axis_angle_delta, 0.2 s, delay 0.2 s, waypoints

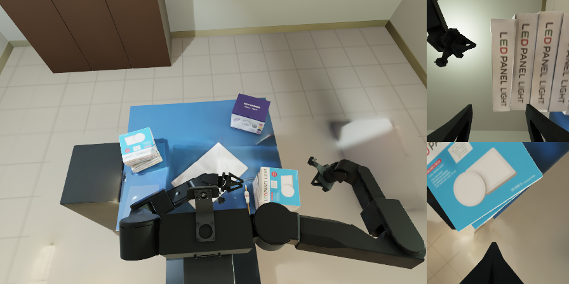R 210 -473 305, 6 34 -94, 71 -68 -20, 0. L 269 -168 208, -16 -99 2, -1 -2 -100, 55. Camera -139 -20 1330, 50 -3 -87, -7 -100 -1

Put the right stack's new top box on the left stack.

right position: 0.1 0.0 0.1; rotation: -0.46 -0.81 -0.37 0.7
left position: 0.3 -1.0 -0.2; rotation: 0.66 -0.75 0.07 1.3; gripper: 5.6
